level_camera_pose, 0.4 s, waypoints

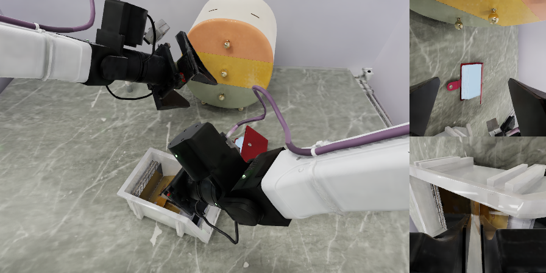R -57 457 253, -44 72 54, 70 65 -30, 14. L -8 362 456, 72 49 49, 62 -77 -14, 92. Camera 501, 2 75 66, 100 -3 0
R486614313456572554570565470014 L498590364572549549562423486092

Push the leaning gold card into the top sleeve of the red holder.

R486614314456571555569566471014 L498590364572549550562423486092
